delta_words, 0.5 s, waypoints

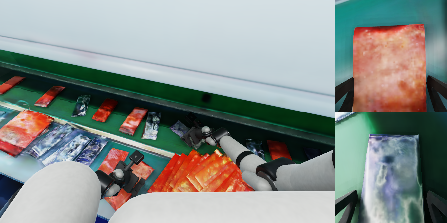R 105 709 523, -51 70 49, 69 0 72, 89. L -139 702 291, 30 87 39, 79 0 -61, 89. Base. Camera 720, 0 72 70, 100 0 0

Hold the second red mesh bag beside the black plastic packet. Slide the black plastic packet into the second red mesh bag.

R right 1 up 1 away 2 tipaway 0 close 62 L right 1 down 1 away 1 tipaway 0 close 52 B500500499
